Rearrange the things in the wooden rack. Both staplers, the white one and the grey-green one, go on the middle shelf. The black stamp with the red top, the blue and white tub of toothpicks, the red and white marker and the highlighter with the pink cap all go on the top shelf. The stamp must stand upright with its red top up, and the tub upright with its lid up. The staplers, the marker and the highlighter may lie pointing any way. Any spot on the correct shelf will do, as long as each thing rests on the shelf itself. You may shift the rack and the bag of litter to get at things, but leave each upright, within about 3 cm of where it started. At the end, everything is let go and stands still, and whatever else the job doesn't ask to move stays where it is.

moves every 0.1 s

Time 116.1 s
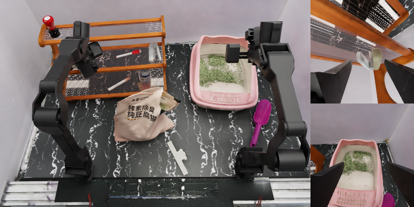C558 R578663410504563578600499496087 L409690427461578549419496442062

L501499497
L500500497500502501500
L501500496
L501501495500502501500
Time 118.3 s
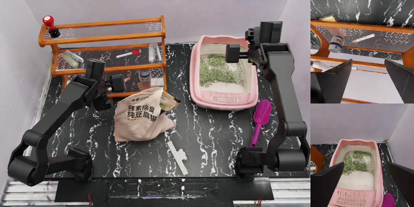C558 R578663410504563578600499496087 L443694400503572569401511493062

L502501498
hold
hold
hold
L501502502
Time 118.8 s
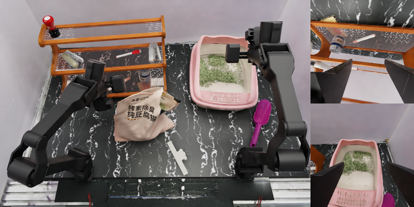C558 R578663410504563578600499496087 L443694400504572569401512493062

L506505507501502500500
L512510513502505500500
L518514518503507499500
L523518522503509499500
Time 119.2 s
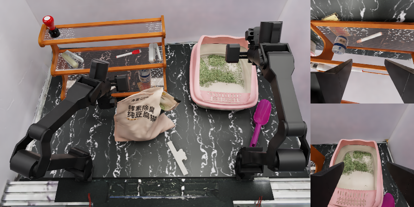C558 R578663410504563578600499496087 L448698405509570571401512501062

L526522524504510499500
L527524523505511499500
L528526520505512499500
L527526518505512500500
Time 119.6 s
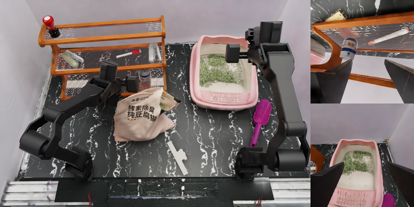C558 R578663410504563578600499496087 L459707414521565573402513517062

L526527514506512500500
L523525510506511499500
L519522507505509499500
L515518505504508500500
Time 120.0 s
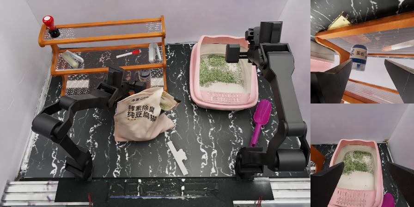C558 R578663410504563578600499496087 L468717419533559574406513531062

L511514502503506500500
L506508501502503500500
L503504500
hold
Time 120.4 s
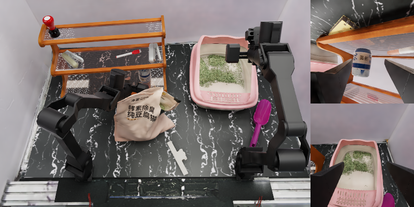C558 R578663410504563578600499496087 L470719419536557574407512536062

hold
hold
hold
L503501503500501501518
L507501508500501501518
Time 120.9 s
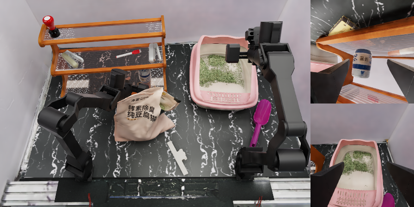C558 R578663410504563578600499496087 L471720420536557574407511536078

L509500511501500500508
L508501511
L508502511501500501500
L508500512
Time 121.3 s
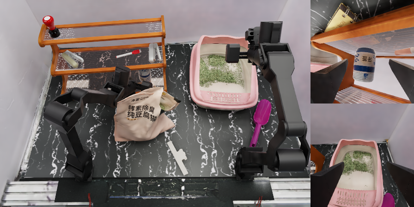C558 R578663410504563578600499496087 L474721424536557574408510537079

L508500512501501501500
L508500511
L508500511502501502500
L508499512502500502500
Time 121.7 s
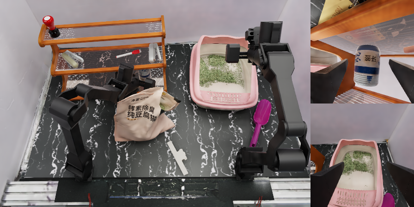C558 R578663410504563578600499496087 L477721428536557574408509538079

L507500512503500503500
L506498513503500503500
L506500512503500503500
L506499513504500503500
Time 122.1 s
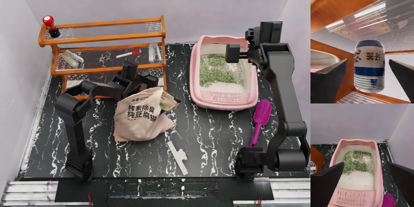C558 R578663410504563578600499496087 L480721433533555577408503538079

L503501507502500502495
L501500503501500501495
L500499501500500500490
L501500500500500500490
